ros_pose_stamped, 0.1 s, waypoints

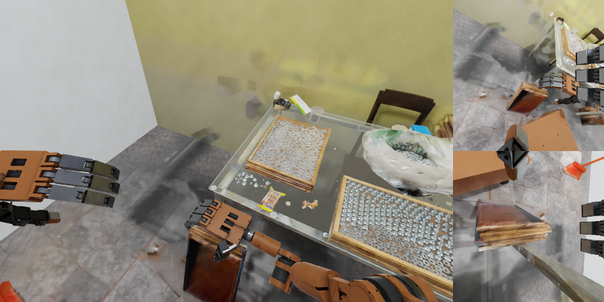R 470 48 -151, -13 -1 -99, -98 -16 13, 114, tips -130 -30 147, -226 -161 108, -202 -193 106, -176 -221 96. L 437 440 172, 31 3 -95, 66 -73 19, 115, tips -132 40 142, -208 171 112, -183 202 110, -152 224 100. Base. Camera 85 2 692, 74 -1 -67, -1 -100 0
right_pose: {position: {x: 0.4695, y: 0.0483, z: -0.1511}, orientation: {x: 0.759, y: -0.648, z: -0.045, w: 0.048}}
right_gripper: {position: 0.1140}
right_thumb: {thumb_x: -0.1297, thumb_y: -0.0296, thumb_z: 0.1473}
right_index: {index_x: -0.2256, index_y: -0.1608, index_z: 0.1075}
right_middle: {middle_x: -0.2021, middle_y: -0.1929, middle_z: 0.1055}
right_ring: {ring_x: -0.1758, ring_y: -0.2208, ring_z: 0.0956}
left_pose: {position: {x: 0.4372, y: 0.4401, z: 0.1716}, orientation: {x: 0.918, y: 0.365, z: 0.149, w: 0.044}}
left_gripper: {position: 0.1147}
left_thumb: {thumb_x: -0.1320, thumb_y: 0.0397, thumb_z: 0.1422}
left_index: {index_x: -0.2080, index_y: 0.1712, index_z: 0.1117}
left_middle: {middle_x: -0.1833, middle_y: 0.2019, middle_z: 0.1099}
left_ring: {ring_x: -0.1519, ring_y: 0.2241, ring_z: 0.0999}
base: {forward: 0.0000, left: 0.0000, turn_left: 0.000}

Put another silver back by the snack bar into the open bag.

right_pose: {position: {x: 0.4693, y: 0.0486, z: -0.1582}, orientation: {x: 0.760, y: -0.646, z: -0.044, w: 0.050}}
right_thumb: {thumb_x: -0.1291, thumb_y: -0.0298, thumb_z: 0.1473}
right_index: {index_x: -0.2245, index_y: -0.1601, index_z: 0.1079}
right_middle: {middle_x: -0.2016, middle_y: -0.1926, middle_z: 0.1058}
right_ring: {ring_x: -0.1751, ring_y: -0.2202, ring_z: 0.0962}
left_pose: {position: {x: 0.4366, y: 0.4400, z: 0.1738}, orientation: {x: 0.917, y: 0.368, z: 0.152, w: 0.042}}
left_gripper: {position: 0.1136}
left_thumb: {thumb_x: -0.1317, thumb_y: 0.0393, thumb_z: 0.1424}
left_index: {index_x: -0.2085, index_y: 0.1716, index_z: 0.1113}
left_middle: {middle_x: -0.1836, middle_y: 0.2021, middle_z: 0.1097}
left_ring: {ring_x: -0.1510, ring_y: 0.2233, ring_z: 0.1007}
